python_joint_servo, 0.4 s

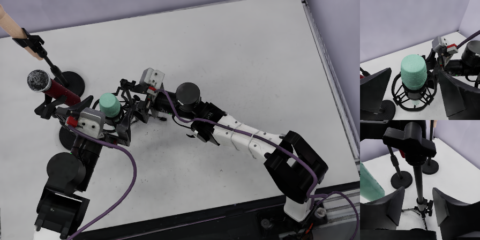R joints 38 108 69 34 -23 1, 395 90 210, 48 88 -8, 88 -48 -5, 55. L joints -29 57 56 0 1 1, 322 129 364, 88 -48 -1, -48 -88 -3, 87. Camera 13 27 1137, 30 -6 -95, -20 -98 0
right.servo_j([0.662, 1.890, 1.199, 0.588, -0.405, 0.009])
right.gripper.move(0.055)
left.servo_j([-0.500, 1.003, 0.984, 0.007, 0.010, 0.017])
left.gripper.move(0.087)

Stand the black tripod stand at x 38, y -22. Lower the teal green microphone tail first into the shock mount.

right.servo_j([0.641, 1.813, 1.106, 0.693, -0.428, -0.005])
right.gripper.move(0.056)
left.servo_j([-0.502, 0.921, 0.950, -0.080, 0.009, 0.017])
left.gripper.move(0.088)
